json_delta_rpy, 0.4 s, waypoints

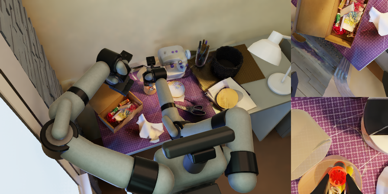R 584 -55 79, 50 -3 -87, -8 -100 -1, 16. L 391 153 396, 28 -1 -96, -65 -74 -18, 89. Camera -209 193 1293, 50 -13 -86, -26 -96 0

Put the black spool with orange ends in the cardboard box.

{"right": {"position": {"x": -13.9, "y": 9.7, "z": 68.6}, "rotation": {"roll": 1.7, "pitch": -0.9, "yaw": 0.9}, "grip": 0.14}, "left": {"position": {"x": -0.8, "y": -0.6, "z": -2.0}}}
